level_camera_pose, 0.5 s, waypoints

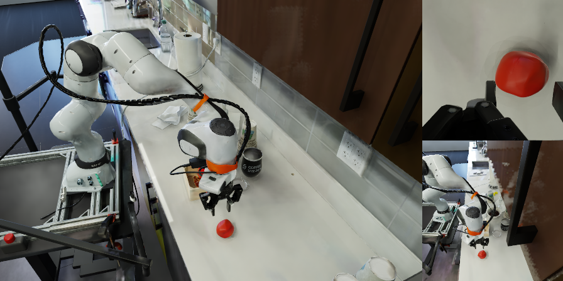R 35 812 642, 1 100 -1, 95 0 30, 51. Camera 925, 0 63 78, 100 0 0
R509703411501600499595500530051

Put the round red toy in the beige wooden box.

R512705408500600500595500530051
